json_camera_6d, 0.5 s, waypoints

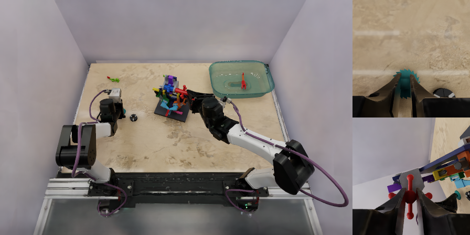R 60 -107 874, -23 -69 69, -9 72 69, 18. L -298 -48 1059, 0 -52 86, 100 0 0, 14. Camera 954, 0 -48 -87
{"right": {"position": [0.060, -0.107, 0.874], "rotation": [0.969, -0.094, 0.229, -0.094, 0.717, 0.691], "gripper": 0.018}, "left": {"position": [-0.298, -0.048, 1.059], "rotation": [0.001, -0.856, -0.517, 1.000, -0.001, 0.005], "gripper": 0.014}}

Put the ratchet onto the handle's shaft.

{"right": {"position": [0.060, -0.107, 0.874], "rotation": [0.969, -0.095, 0.229, -0.093, 0.715, 0.692], "gripper": 0.000}, "left": {"position": [-0.276, -0.089, 1.023], "rotation": [-0.191, -0.856, -0.480, 0.974, -0.105, -0.200], "gripper": 0.000}}
